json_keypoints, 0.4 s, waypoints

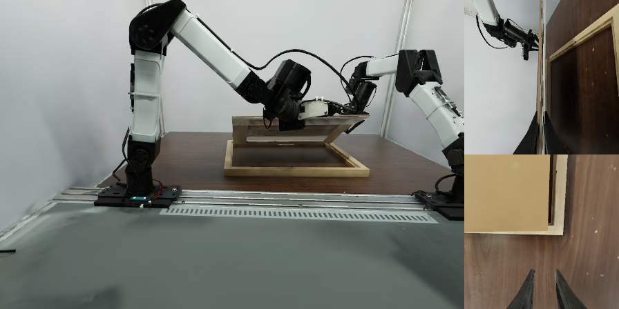R 469 -282 82, -3 31 -95, 100 7 -1, 30. L 190 -27 176, 82 -48 -33, -39 -3 -92, 8. Camera -560 130 303, 95 6 -31, 6 -100 0
{"right": {"points": [473.1, -318.6, 196.1, 444.2, -283.7, 82.2, 493.9, -280.0, 81.6]}, "left": {"points": [92.2, 29.7, 214.9, 184.7, -27.9, 162.6, 195.6, -27.1, 188.8]}}

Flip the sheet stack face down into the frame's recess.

{"right": {"points": [474.6, -318.9, 196.7, 446.1, -284.3, 82.6, 496.1, -280.8, 82.2]}, "left": {"points": [92.4, 30.5, 213.6, 191.1, -21.1, 167.8, 198.0, -20.7, 186.5]}}
